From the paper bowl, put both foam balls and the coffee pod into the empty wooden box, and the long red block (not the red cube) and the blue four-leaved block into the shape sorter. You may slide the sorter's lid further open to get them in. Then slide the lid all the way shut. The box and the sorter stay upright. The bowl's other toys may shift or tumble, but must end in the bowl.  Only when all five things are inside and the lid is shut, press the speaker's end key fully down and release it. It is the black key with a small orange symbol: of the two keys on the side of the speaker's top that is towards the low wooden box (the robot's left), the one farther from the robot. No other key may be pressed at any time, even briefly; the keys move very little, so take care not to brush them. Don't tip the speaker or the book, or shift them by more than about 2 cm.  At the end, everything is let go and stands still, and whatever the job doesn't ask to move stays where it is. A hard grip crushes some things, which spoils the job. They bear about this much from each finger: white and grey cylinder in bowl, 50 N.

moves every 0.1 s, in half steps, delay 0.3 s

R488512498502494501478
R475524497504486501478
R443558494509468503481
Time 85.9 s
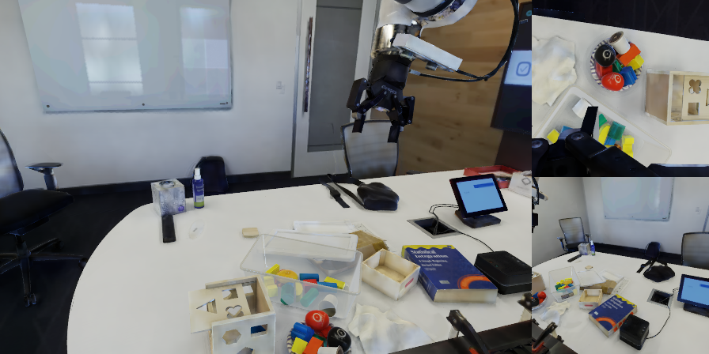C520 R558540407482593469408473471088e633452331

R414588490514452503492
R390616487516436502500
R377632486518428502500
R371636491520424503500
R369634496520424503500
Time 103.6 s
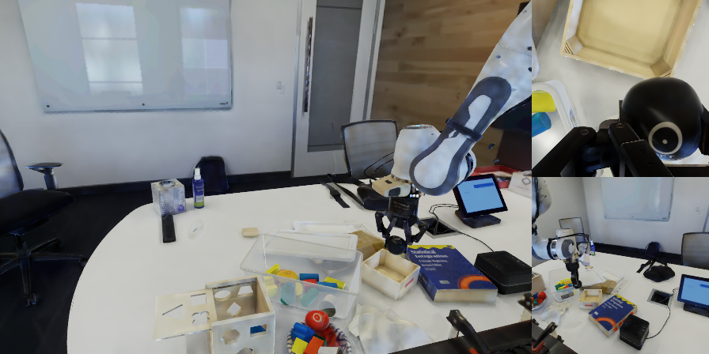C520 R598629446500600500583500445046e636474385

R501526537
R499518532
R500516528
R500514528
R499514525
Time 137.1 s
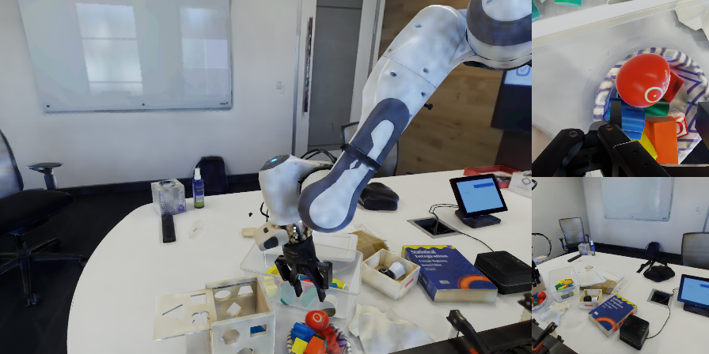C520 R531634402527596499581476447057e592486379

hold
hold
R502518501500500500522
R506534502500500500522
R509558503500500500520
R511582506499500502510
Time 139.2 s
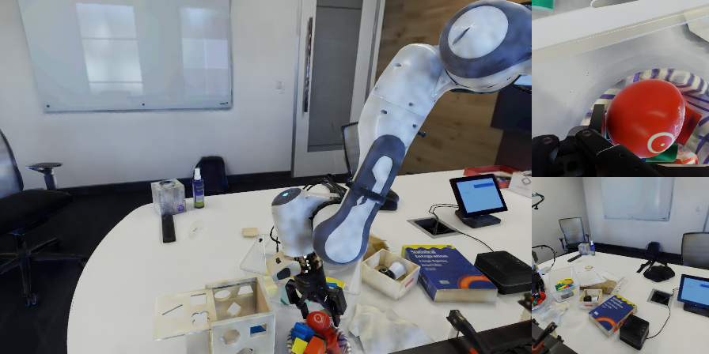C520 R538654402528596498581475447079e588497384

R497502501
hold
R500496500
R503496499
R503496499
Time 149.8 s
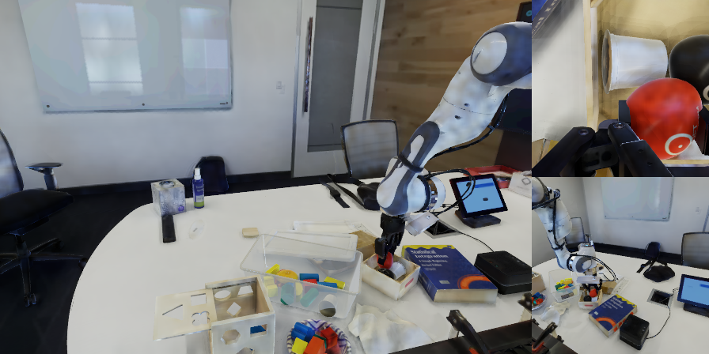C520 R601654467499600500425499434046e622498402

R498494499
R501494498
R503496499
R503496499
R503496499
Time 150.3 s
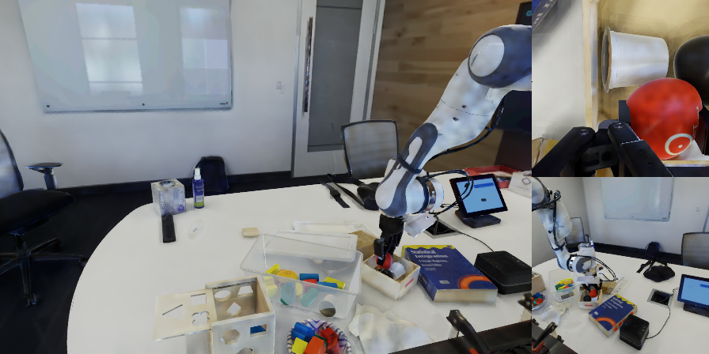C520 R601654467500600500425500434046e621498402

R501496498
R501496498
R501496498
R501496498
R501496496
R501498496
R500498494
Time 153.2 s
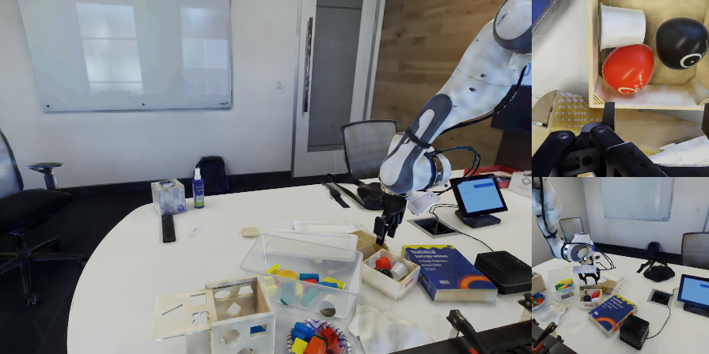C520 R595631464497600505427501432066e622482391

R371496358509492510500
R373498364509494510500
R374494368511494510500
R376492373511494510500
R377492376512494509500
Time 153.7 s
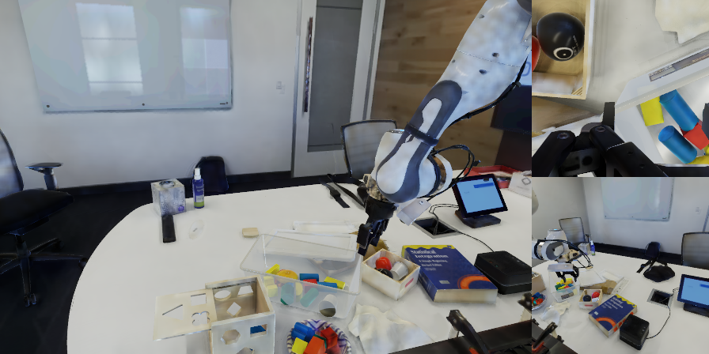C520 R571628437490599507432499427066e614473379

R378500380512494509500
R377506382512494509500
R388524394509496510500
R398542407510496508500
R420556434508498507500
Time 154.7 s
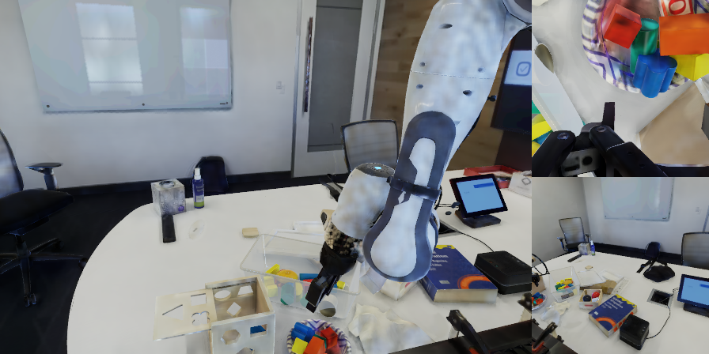C520 R532633393479597514440499420066e588476360

R484516520506504502500
R487514519506504502500
R486512514
R486514514
R488512510
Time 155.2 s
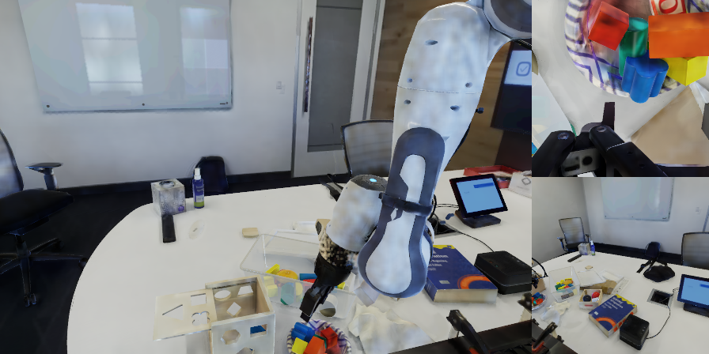C520 R530636392478596515440499420066e583479359

R491510507
R496506505
R500502504
R503498503
R504496501
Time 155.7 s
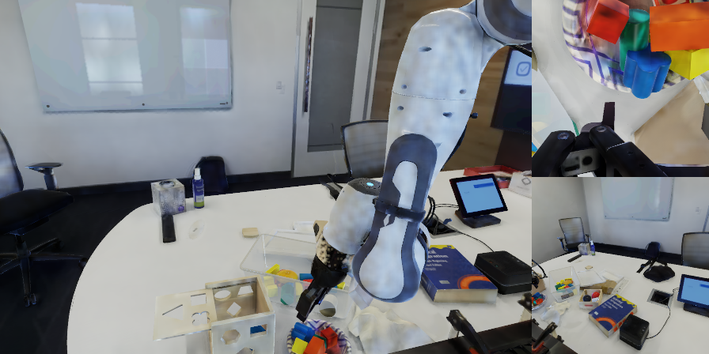C520 R528638394478596517438500421066e581481358

R502496501
R503496499
R503496499
R503496499
R503496499
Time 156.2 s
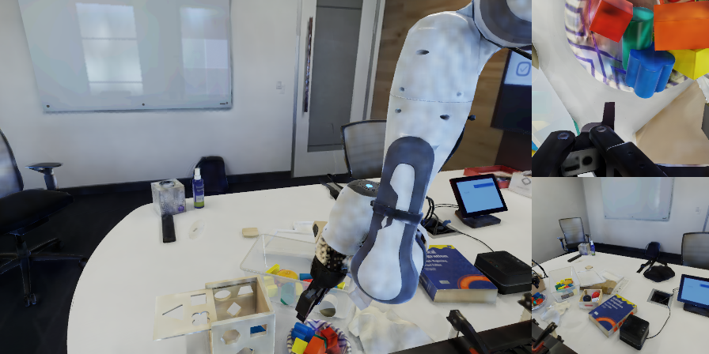C520 R528638395478596518439501421066e580481358

R503496499
R503496499
R503496499
R503496499
hold
hold
R503498497
R501500496
R501500496
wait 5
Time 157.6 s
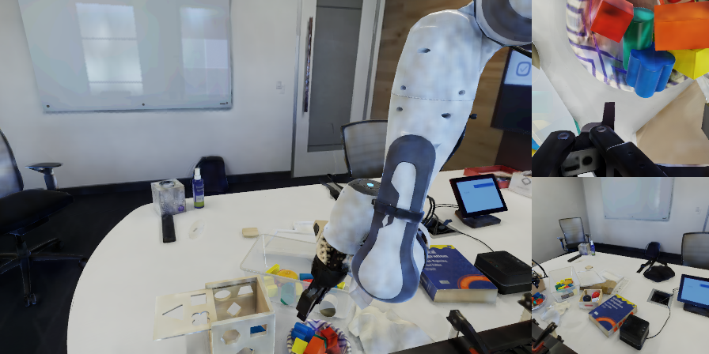C520 R529637394478596517439500421066e581481359

R495506502491504495500
R491512507485508490500
R484532513481510487500
R475550523481512487500
R473566520486508491500
R474580514492506493500
R478586507495504496500
R482584504
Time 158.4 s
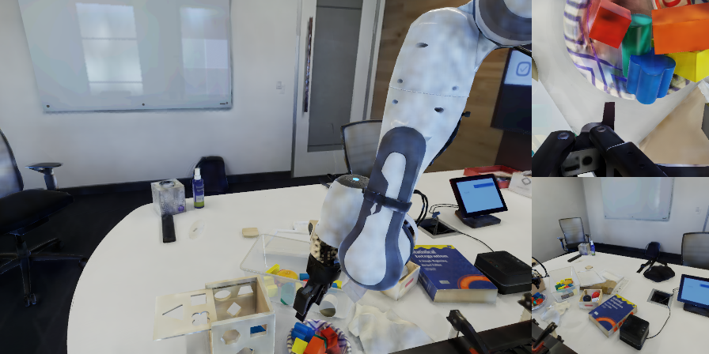C520 R528640396484598510436497423066e582483362

R482578504
R482570508
R483560511
R486554510
R486542508
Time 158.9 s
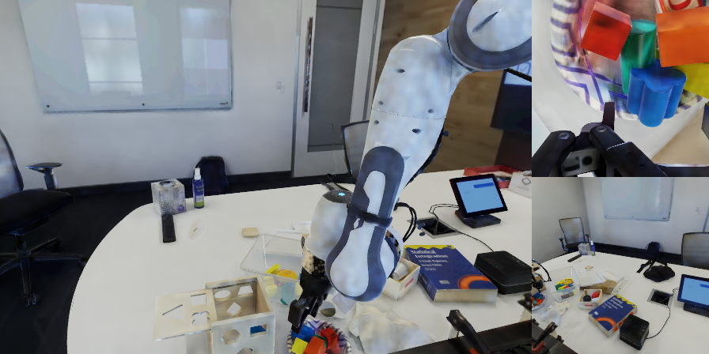C520 R527651396487599507435497424066e577490366

R487532506
R488526504
R490520505
R490520505
R490518505
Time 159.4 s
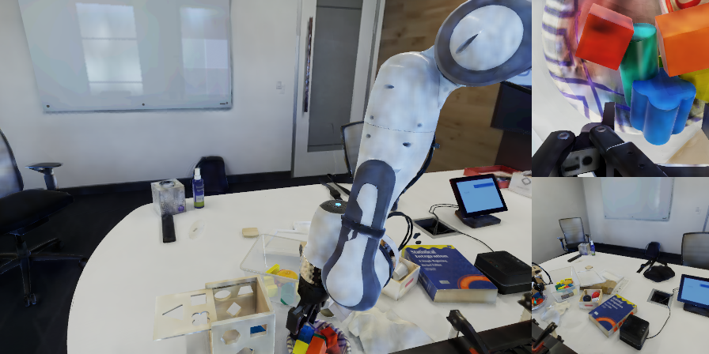C520 R526655396487599507435497424066e575495368

R492518504
R492514504
R495508502
hold
hold
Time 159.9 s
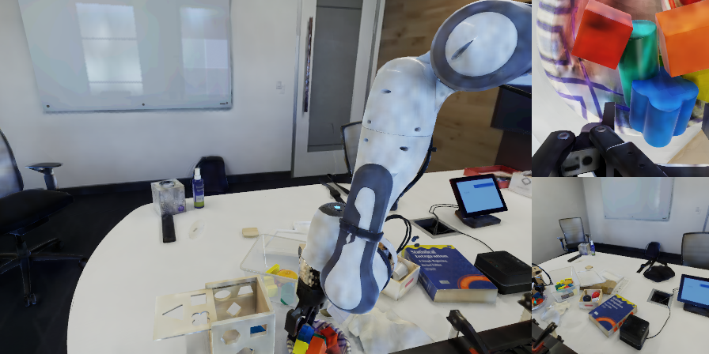C520 R525657397486599508435497424066e575497368

R501496498
R501496498
R503496497
R503496497
R503496497
R503496497
R503496497
R503496499
R503496499
R503496499
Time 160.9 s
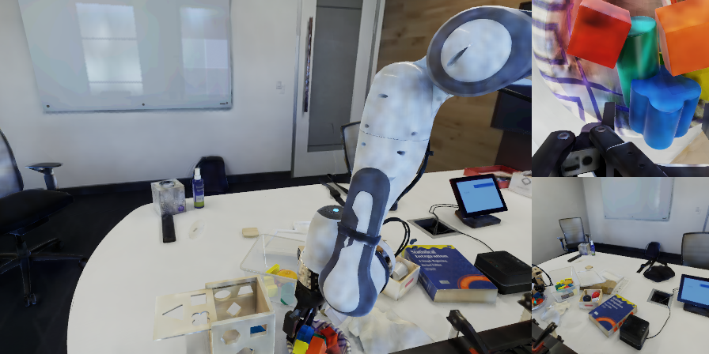C520 R524658397486599508434496425066e574498368

R503496499
R503496499
R503496499
hold
hold
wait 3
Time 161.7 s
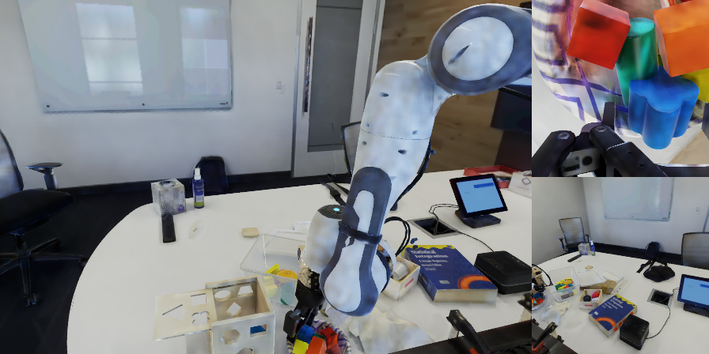C520 R525658397486599508434496425066e574497368

R501500503501500498460
R501500503501500498460
R501500503501500498460
R500500500500500500460
R500500500498500499460
R500500500498500499460
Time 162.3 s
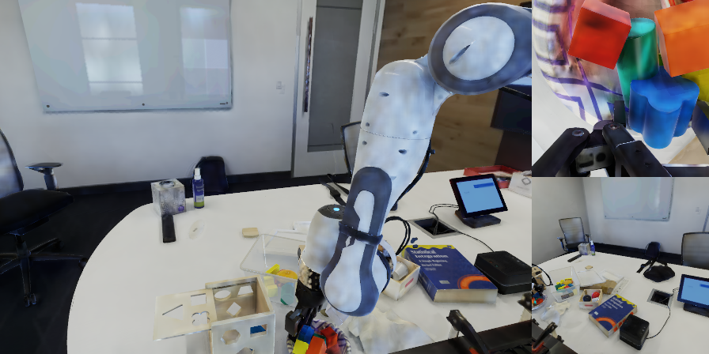C520 R525658397486599508434497425043e574497368

R500500500498500499460
hold
R503486499
R503472499
R503446499
R505426498
R508404496500478494490
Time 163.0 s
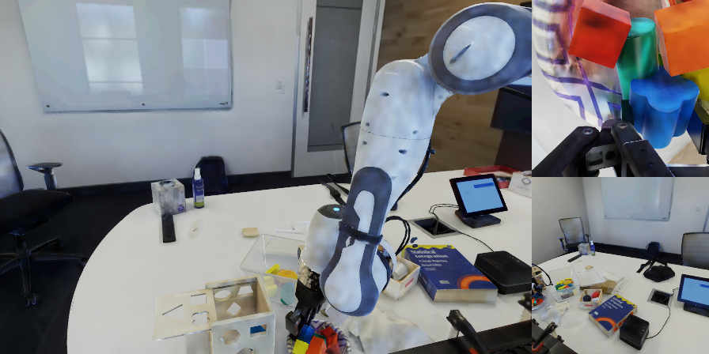C520 R525657397486599508434497425043e575495367

R510390495502456488490
R510380497504432482490
R508376496506418479490
R497384497506408477490
R486394497507404475490
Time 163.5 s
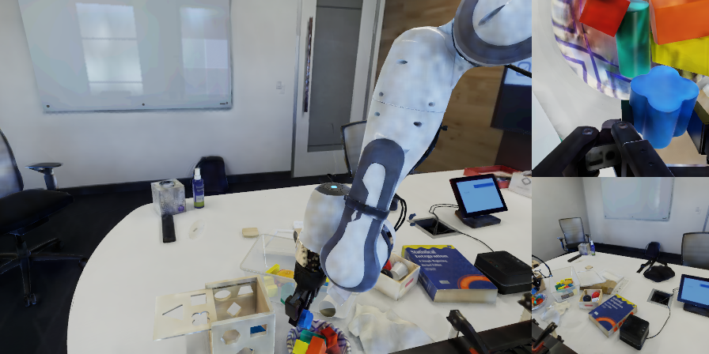C520 R523642397488599507447500415043e581485363

R467414496507402475490
R448432498506402477490
R423454499506402477490
R408470502505402476490
R390488504505402476490
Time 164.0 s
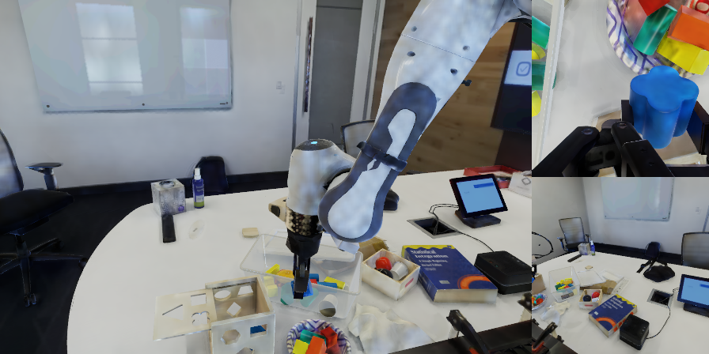C520 R521622397500600508503508400043e589473358

R374504507505402476490
R370518505504408478490
R373526504504414478490
R387530505501428481490
R402528506499438485490
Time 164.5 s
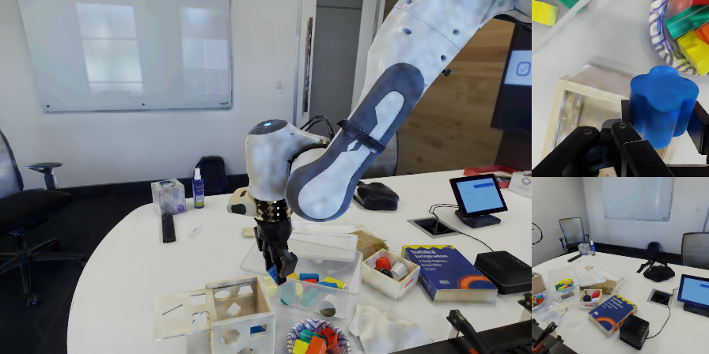C520 R505615396508598516560508420043e586476357

R423526506500454489490
R440522506498466493490
R458520504498480495490
R468516501497486497490
R475516499499492497490
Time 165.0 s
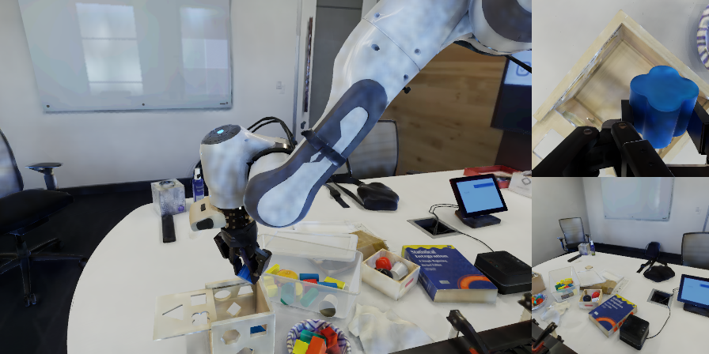C520 R491616397511597521584503446043e579484359

R478514496498492499490
R481514495498494499490
R481514495498494499490
R482514496
R488512498
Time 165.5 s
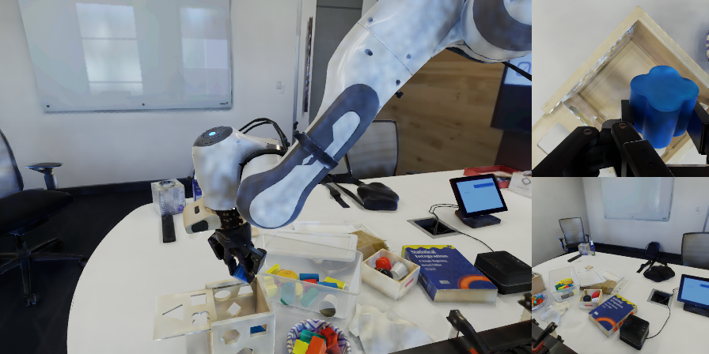C520 R489617397511597522586502449043e577486359

R492508499
hold
hold
R502494501
R503496499
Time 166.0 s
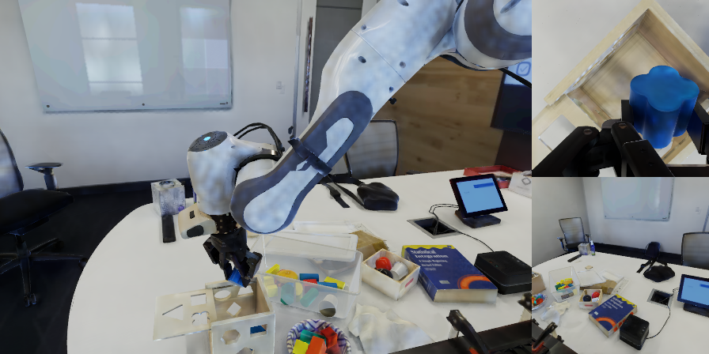C520 R487619397511597521587501451043e575488360

R504496500
R504496500
R504496500
R504496500
R504496500
R504496500
R504496500
R504496500
R504498500
R504498500
R505500498
R504500500
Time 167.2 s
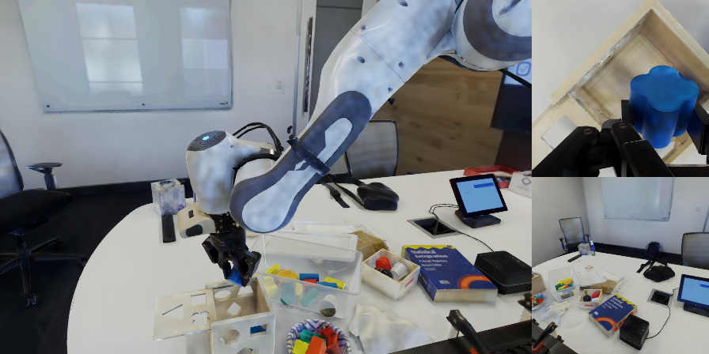C520 R487618397511597521587501451043e575488360

hold
hold
hold
hold
R497518501
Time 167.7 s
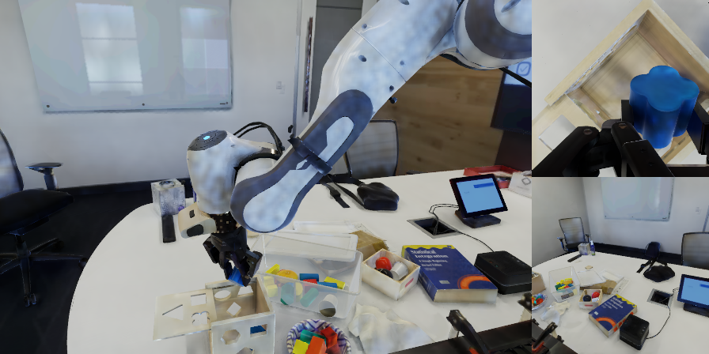C520 R487618397511597521587501451043e575488360

R495534502
R492558504
R488578508502500501490
R485590512
R479594516
R478592520502502505490
R476590523502502505490
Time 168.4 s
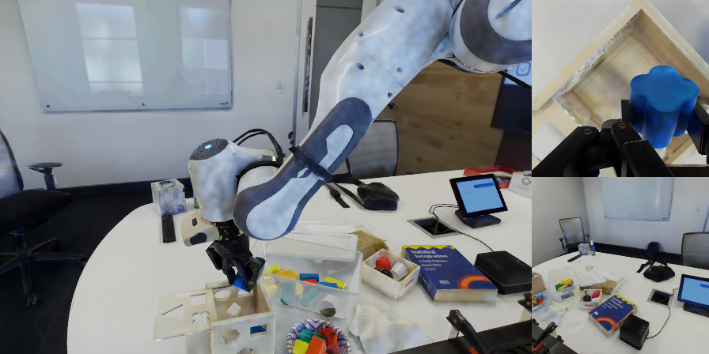C520 R490625397513597521588498452043e574491360

R476588523504502506490
R476586523504502508490
R475580521504502508490
R476572519502502505490
R477566517502502505490
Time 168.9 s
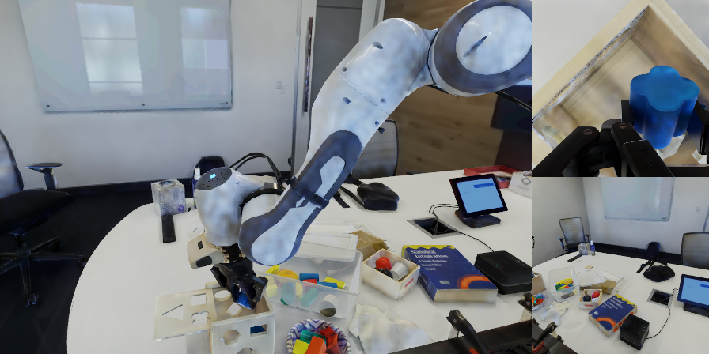C520 R491638399514597521588498452043e570499363

R477560515502500505490
R480554514504500506490
R483548511504500506490
R484538509504502506490
R484528509502502505490
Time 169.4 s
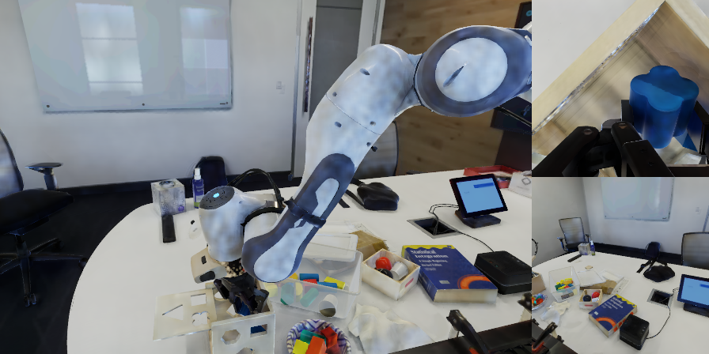C520 R492647401514597521588498452043e568505364

R482522508502502505490
R482520508502502505490
R482520508502502505490
R482520508502502505490
R483518506
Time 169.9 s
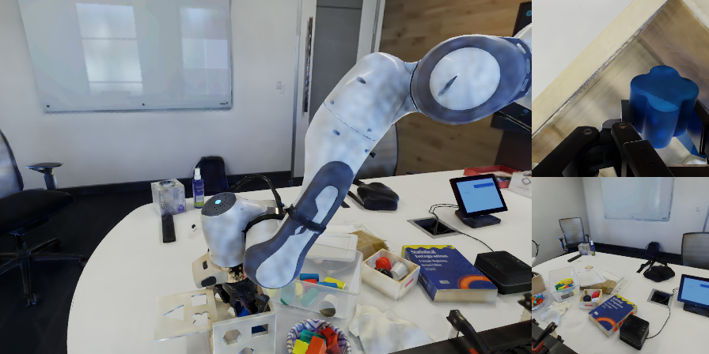C520 R492650401513597521588499452043e567508365

R487514501
R489508500
R494502498
R498496499
R500494500
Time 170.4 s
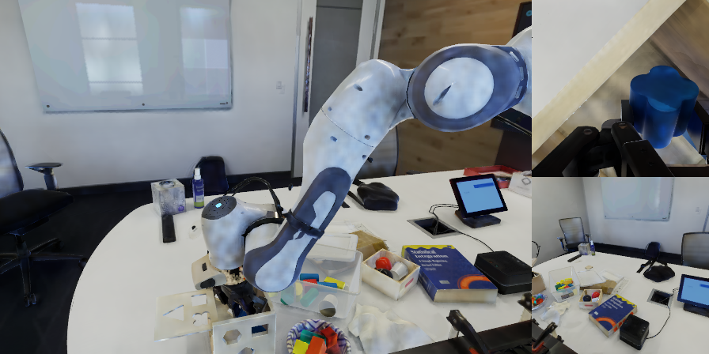C520 R490653402511597521587501451043e567510365

R504496501
R504496501
R504496500
R504496500
R505496498
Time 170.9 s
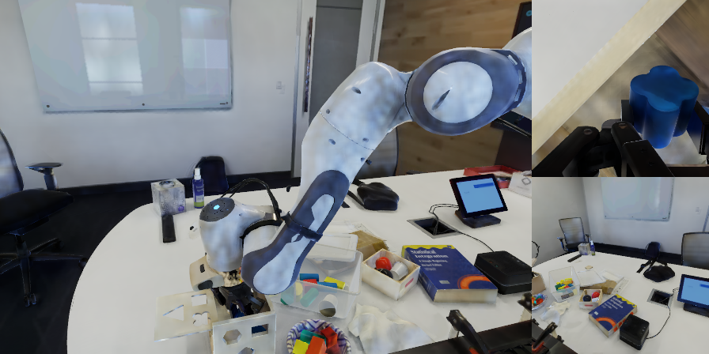C520 R489653402511597522587501451043e566510365

R505496498
R505496498
R505496498
R505496498
R505496498
R505496498
R504498500
R503498499
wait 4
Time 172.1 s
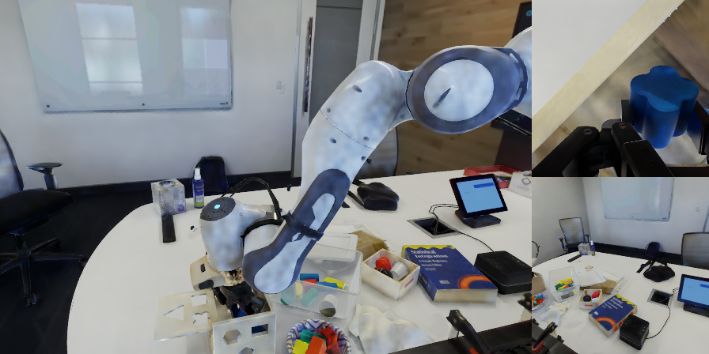C520 R490652402511597522587501451043e566510365

R500500500500500500514
R500500500500500500508
R500498500500500500508
hold
R501488496
R503478491
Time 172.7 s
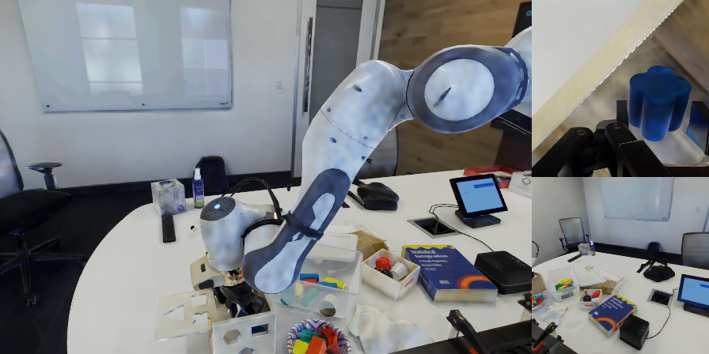C520 R490652402511597522587501451050e567509365

R503458486
R501442481
R498420478
R499406474
R500388472
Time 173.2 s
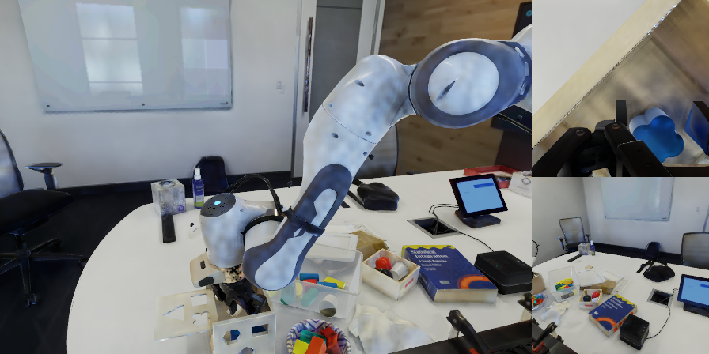C520 R489648402510597522588502452050e568506364

R500376472
R546386472486504497500
R591400474475506497500
R651444473467506498500
R689478472465506498500
